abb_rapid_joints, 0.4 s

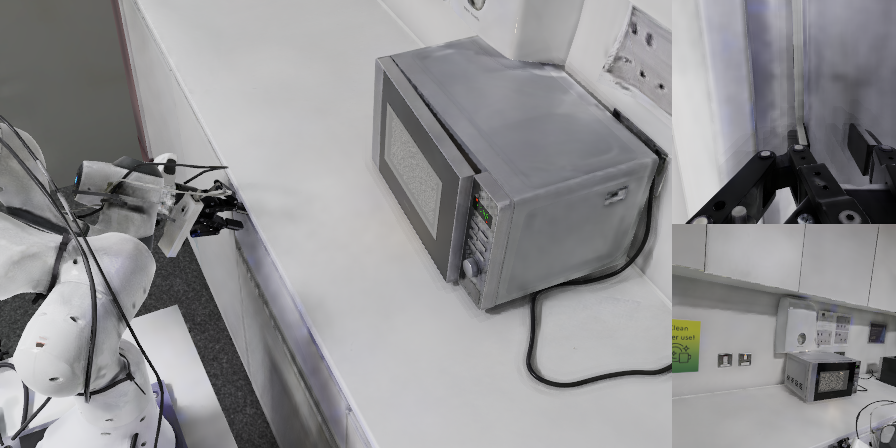R joints -41 -62 113 -142 -33 172 38, 335 395 -79, 85 -9 -53, -52 4 -85, 36. Camera 1 -807 1080, 30 66 -69, 91 -41 0
MoveAbsJ [-40.7,-61.6,113.2,-142.3,-33.4,171.6,37.8], vmax, fine, tool0;
g_MoveTo 36.0;

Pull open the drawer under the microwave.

MoveAbsJ [-33.5,-57.6,115.9,-144.1,-31.5,164.9,40.6], vmax, fine, tool0;
g_MoveTo 36.3;
